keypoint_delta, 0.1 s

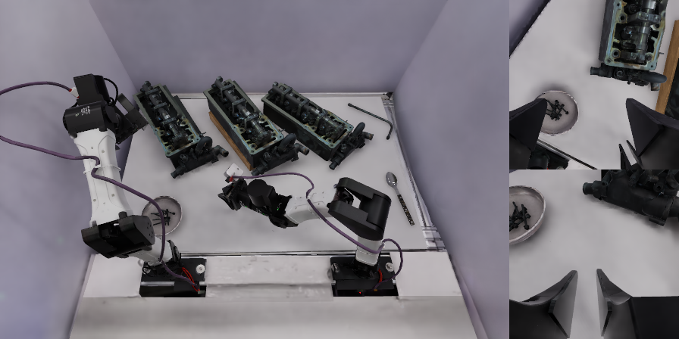R -112 857 398, -84 25 49, 52 6 85, 22. L -368 652 483, -26 80 55, 75 -19 64, 86. Camera 963, 0 87 49, 100 1 0

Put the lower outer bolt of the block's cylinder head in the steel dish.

R538502497506484525520487526 L500500500500500500500499500
